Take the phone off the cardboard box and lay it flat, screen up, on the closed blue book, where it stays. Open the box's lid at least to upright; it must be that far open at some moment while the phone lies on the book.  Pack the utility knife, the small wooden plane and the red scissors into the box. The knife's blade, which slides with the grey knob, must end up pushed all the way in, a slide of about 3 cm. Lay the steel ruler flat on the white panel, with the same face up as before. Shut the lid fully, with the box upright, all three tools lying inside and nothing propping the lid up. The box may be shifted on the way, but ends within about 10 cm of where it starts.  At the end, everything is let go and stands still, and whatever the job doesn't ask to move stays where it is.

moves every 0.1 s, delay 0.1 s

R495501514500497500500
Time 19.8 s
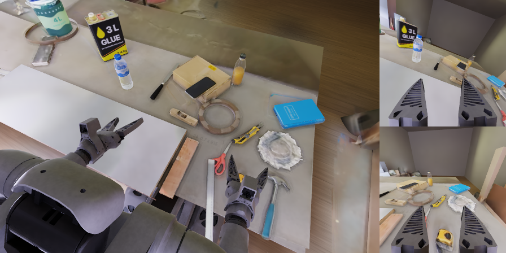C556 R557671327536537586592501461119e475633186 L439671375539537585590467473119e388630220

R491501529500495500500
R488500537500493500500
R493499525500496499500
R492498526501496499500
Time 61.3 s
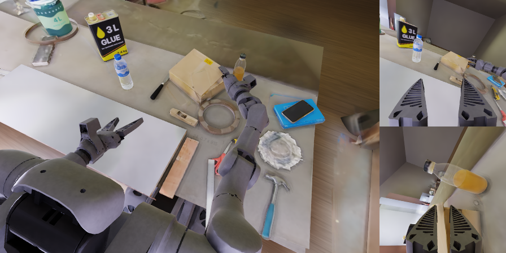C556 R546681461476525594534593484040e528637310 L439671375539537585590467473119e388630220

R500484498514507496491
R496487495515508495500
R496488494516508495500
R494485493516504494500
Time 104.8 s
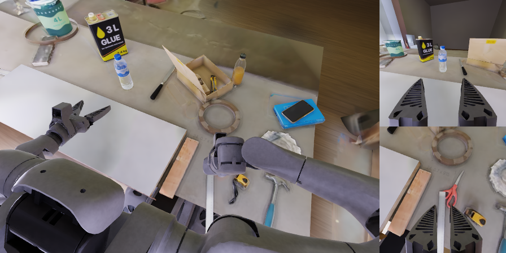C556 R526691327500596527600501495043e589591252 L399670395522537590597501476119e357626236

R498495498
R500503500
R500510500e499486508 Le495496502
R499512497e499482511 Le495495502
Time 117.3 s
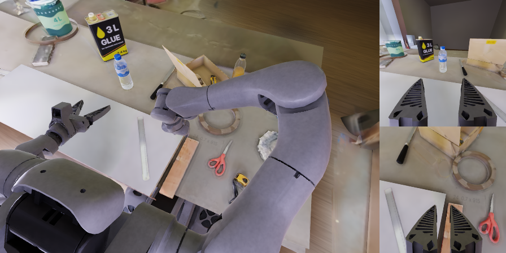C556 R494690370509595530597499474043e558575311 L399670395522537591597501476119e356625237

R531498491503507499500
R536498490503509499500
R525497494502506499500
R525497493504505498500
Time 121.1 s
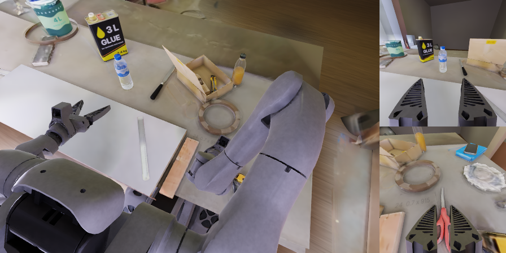C556 R541703351534579551583500444043e561576309 L399670395522537591597501476119e356625237

R500502500
R500502500
hold
hold
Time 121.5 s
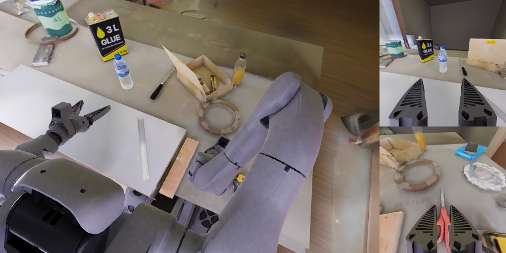C556 R541704351534579551583500444043e561577309 L399670395522537591597501476119e356625237

R501500500500500499492
R501500500500500499492
R501501499500500500484
R501500499500500500484
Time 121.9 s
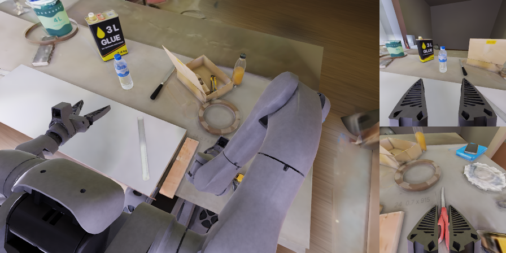C556 R541704351534579551583500444030e560577309 L399670395522537591597501476119e356625237

R500500500500500500484
R499500500500500500488
R499500500500500500492
R500500500500500500492
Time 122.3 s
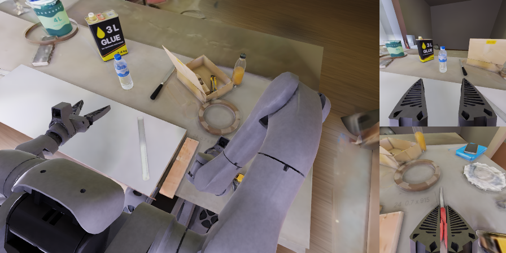C556 R541704351534579551583500444018e560577309 L399670395522537591597501476119e356625237

R500493500500500500492
R500486500
R501476500
R501469500
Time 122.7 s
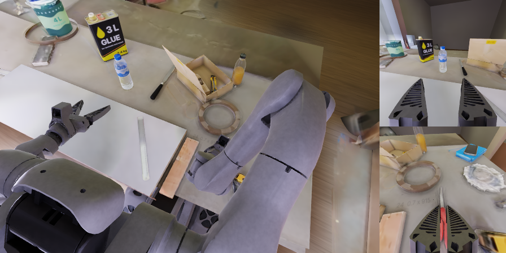C556 R541700350534579551583500444018e561574308 L399670395522537591597501476119e356625237

R502479502
R502492502
R501498500
hold
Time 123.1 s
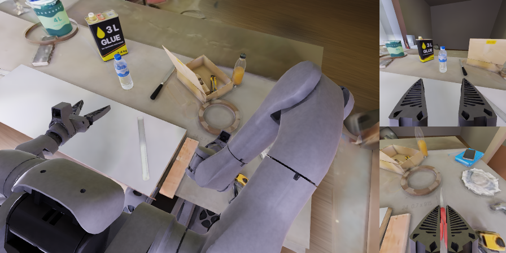C556 R541694351534579551583500444018e562567305 L399670395522537591597501476119e356625237

hold
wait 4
R503497514501496500490
R506494529501493500490
R508490538502492499490
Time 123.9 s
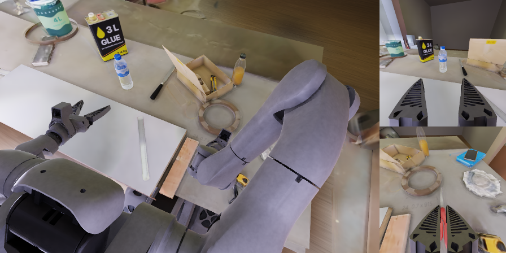C556 R541694354532579552585500447018e563565303 L399670395522537591597501476119e356625237

R508489538503491499490
R508489538503491500490
R509489538503491500490
R509489538503491499490
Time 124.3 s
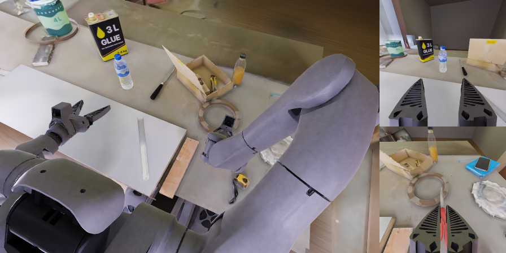C556 R544690368526578558591501458018e566559296 L399670395522537591597501476119e356625237

R508490537502491499490e510499486
R508490537502491499490e513503486
R509491537502492500490
R507491537502492500490
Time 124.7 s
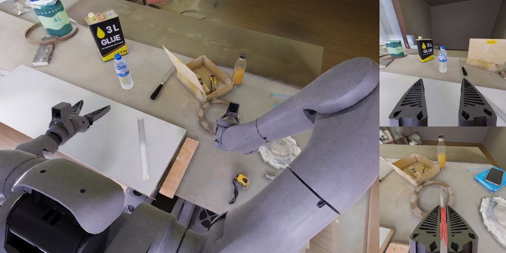C556 R547687383518576562595501470018e569557292 L399670395522537591597501476119e356625237

R508491537502492499490
R506491537502491499490e509511496
R503492537502491499490e510515497
R505498532501494500490
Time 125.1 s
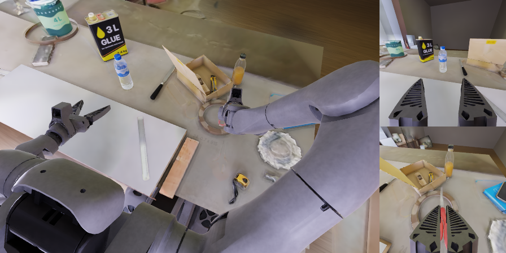C556 R548682399511574567599501483018e570558291 L399670395522537591597501476119e356625237

R500499533501494500490
R496499534501493500490
R495500532500494499490e500518511
R492502532500495499490e498520514
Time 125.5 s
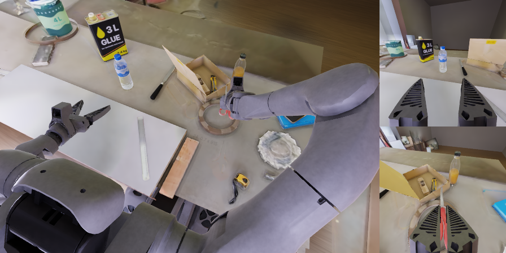C556 R547680413505572569600501492018e570562294 L399670395522537591597501476119e356625237

R494506530500497500490
R490505528500496500490
R487505528500496500490
R485505531500497500490
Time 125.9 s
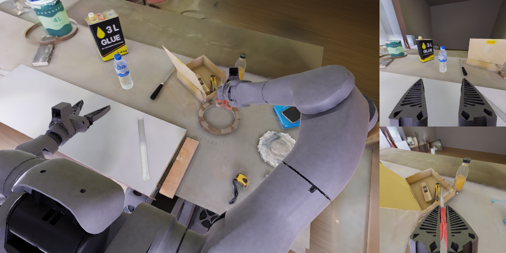C556 R544679426502572570600501497018e567569300 L399670395522537591597501476119e356625237

R485506528500497500490
R485506528499497500490
R485505530499497500490
R485505529500496499490e486525517
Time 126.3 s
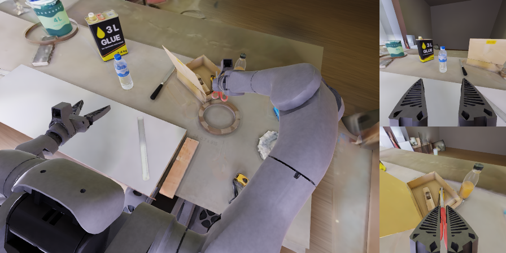C556 R539679439499571570600501500018e561575308 L399670395522537591597501476119e356625237

R485506528500496500490e485528516
R487508529500497500490
R486507528
R482511527500497500490
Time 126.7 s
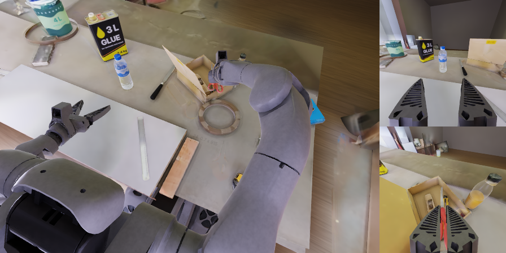C556 R534679452497570571600500504018e554584315 L399670395522537591597501476119e356625237

R482515526500496500490
R486515518499497500490
R489520508
R493523502
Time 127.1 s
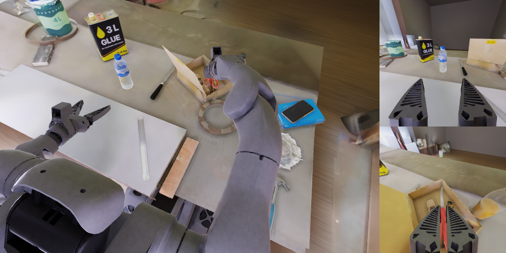C556 R529682461494570571600501508018e544596320 L399670395522537591597501476119e356625237

R494523498
R496519498
R497515499
R498513499
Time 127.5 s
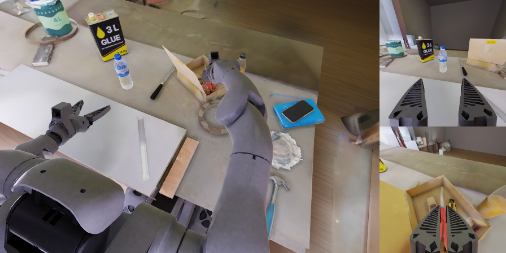C556 R528689461494571570600501508018e541603321 L399670395522537591597501476119e356625237

R498510499
R498508500
R498506500
R498507500
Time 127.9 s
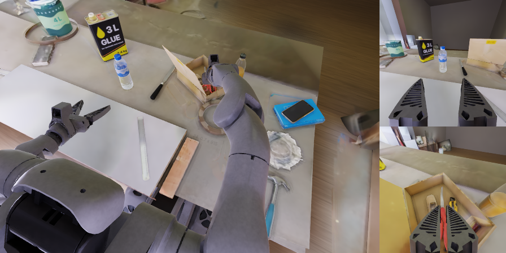C556 R527692461494571570600501508018e540605320 L399670395522537591597501476119e356625237

R499507500
R498507500
R498505500
R498505499
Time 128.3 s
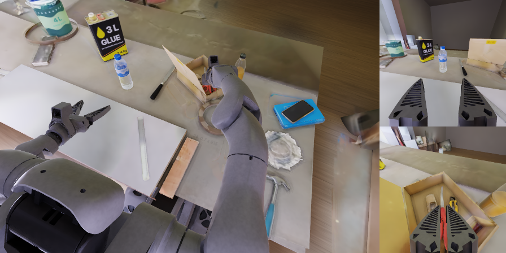C556 R527693461494571570600501508018e539607320 L399670395522537591597501476119e356625237

R499504499500499499514
R499504499500499499513
R499503499500499500509
R499502500
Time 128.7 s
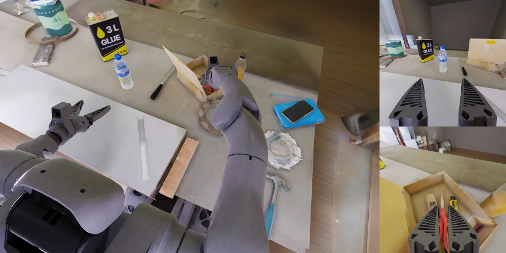C556 R527694461494571570600501508028e539607320 L399670395522537591597501476119e356625237

hold
hold
R499502499
hold
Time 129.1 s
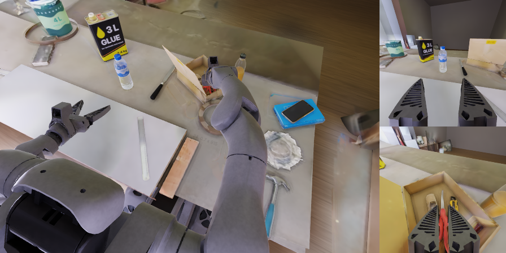C556 R527694461494571571600501508029e539608320 L399670395522537591597501476119e356625237

hold
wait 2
R504486497
R509472495
R519467490
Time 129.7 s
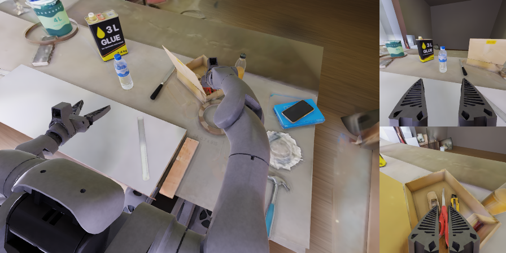C556 R527694459493572569600501510029e542604320 L399670395522537591597501476119e356625237

R523475481
R525480476
R519484488
R518486487e523488485
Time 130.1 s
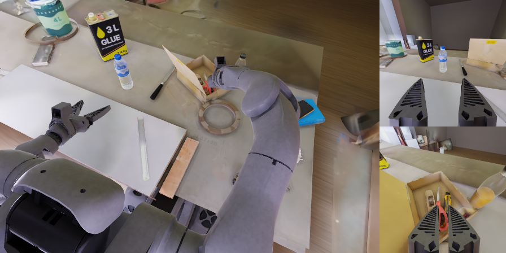C556 R534687451493572569600501509029e554589315 L399670395522537591597501476119e356625237

R521488479e528486479
R526488474
R518488485
R512485484502500500492
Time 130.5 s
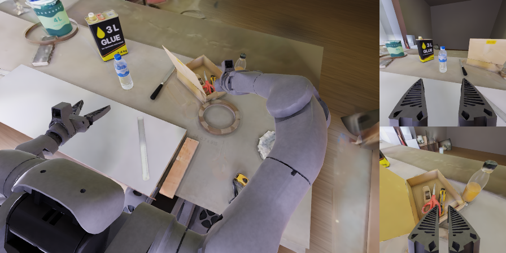C556 R541685442493572569600501509029e564583308 L399670395522537591597501476119e356625237

R512484475503499500492
R513481471503500500485
R499478475504499501487
R484476479506497501491e518492474
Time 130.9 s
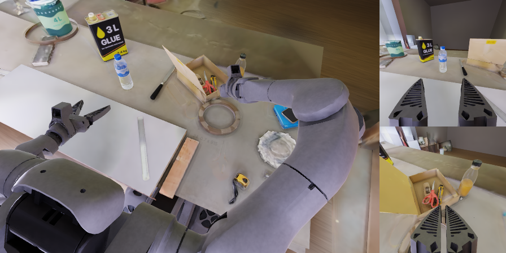C556 R544681430492570570599500511009e571577299 L399670395522537591597501476119e356625237

R478477480506496501495e517496475
R487484488504498502500
R485484491504499502500
R479482486505497501500
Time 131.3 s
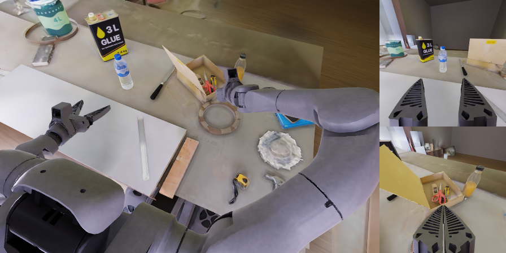C556 R537675423487566574599501516000e576575291 L399670395522537591597501476119e356625237

R474481482506496501500
R484484490504498501500
R483484490504498501500
R479482486505497501500
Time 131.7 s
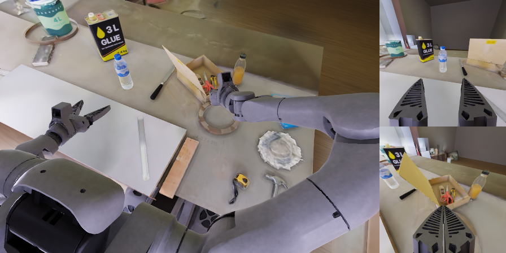C556 R528671416483562576598501521000e579573286 L399670395522537591597501476119e356625237

R474480482505496502500e509503483
R484484490504498501500e507505487
R483487492504499501500
R474485490504497501500
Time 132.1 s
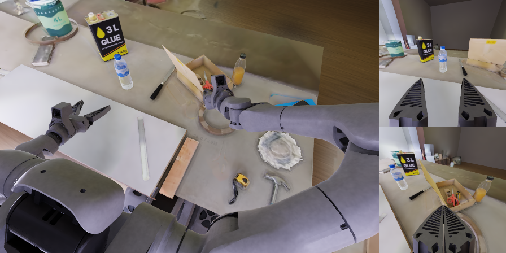C556 R520665410479558579597500526000e581573282 L399670395522537591597501476119e356625237

R470483489504496502500
R475484508504498501500
R478487525
R484495522
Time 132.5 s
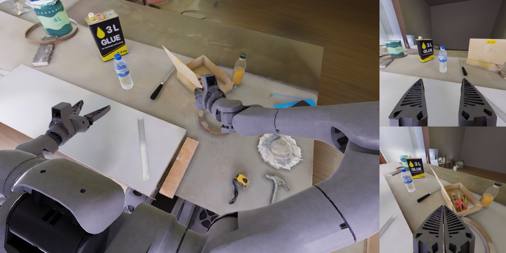C556 R509660410475554580595500530000e580573284 L399670395522537591597501476119e356625237

R493498524e493509516
R499496532e493510516
R502500523
R512497519
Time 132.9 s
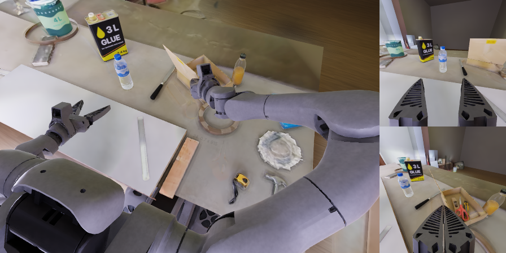C556 R506658421475553581596500530000e577575291 L399670395522537591597501476119e356625237

R521492521
R523490521
R524491521500502500500
R526491523
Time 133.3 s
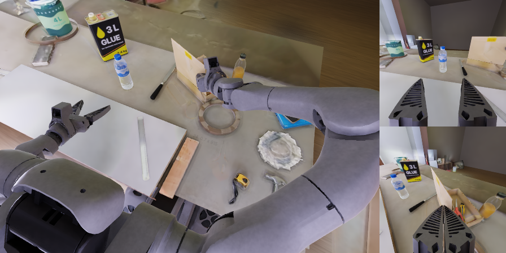C556 R514657429475554580596500529000e576576292 L399670395522537591597501476119e356625237

R523493521499502500500e499507503
R523500520498503500500e498511506
R528509520497504500500
R524509518497504500500
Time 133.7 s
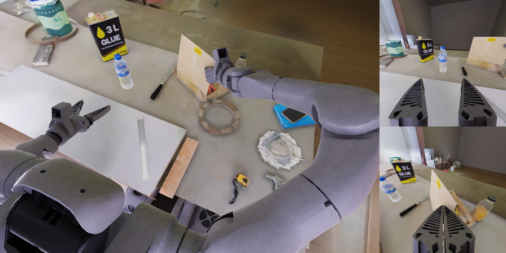C556 R524655437478556580596500526000e575578295 L399670395522537591597501476119e356625237

R521511517498504500500
R522515519497504500500
R519516516497504500500
R516519515498504500500e492519512
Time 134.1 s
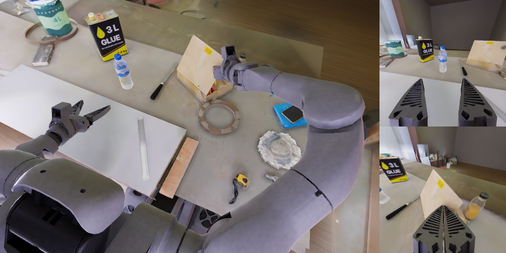C556 R534661445483559579598500521000e572582299 L399670395522537591597501476119e356625237

R516524515497504500500e491523513
R516526511497504500500
R512528510497504500500
R510529510497504500500
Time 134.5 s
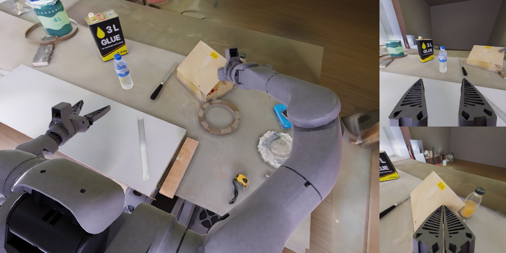C556 R541670450488562578599500515000e568589304 L399670395522537591597501476119e356625237

R507527508498503500500
R502515504
R500512503499502500500
R501513504499502500500
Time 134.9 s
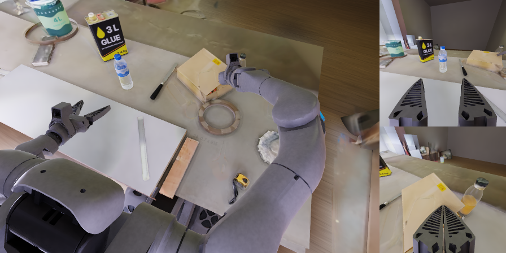C556 R545679453491564576599500511000e564595308 L399670395522537591597501476119e356625237

R501515503498502500500
R501512502
R499506501499501501500
R499505501
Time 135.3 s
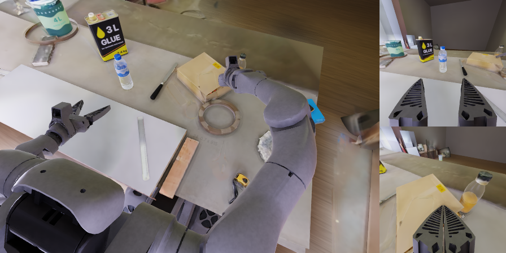C556 R546684453493566575600499509000e562599309 L399670395522537591597501476119e356625237

R499505502e498510500
R498505501500501501500e498510500
R503508499
R503504500
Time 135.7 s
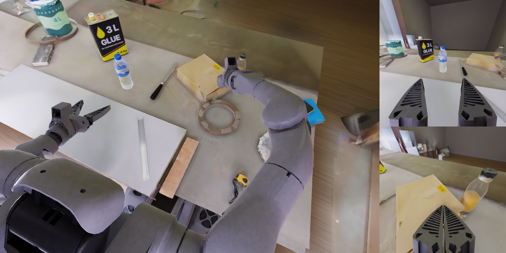C556 R545686454493566575600500509000e561601310 L399670395522537591597501476119e356625237

R501503501
R500503501
R499502502
R499502501
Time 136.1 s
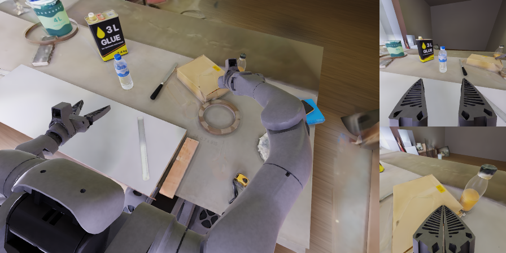C556 R546687454494566575600500508000e561602310 L399670395522537591597501476119e356625237

hold
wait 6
R499488498
R500474497
R509469488500501500540
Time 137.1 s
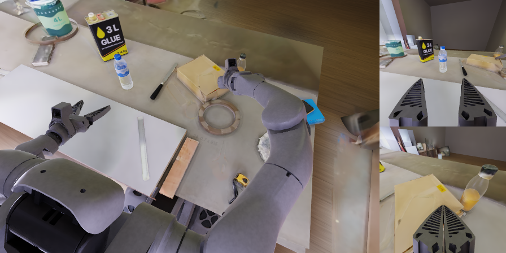C556 R545686453493566575600500509000e562601309 L399670395522537591597501476119e356625237

R515471480501501500540
R517478478501501500540
R518478479502501500540
R518478477501501500540e523490473
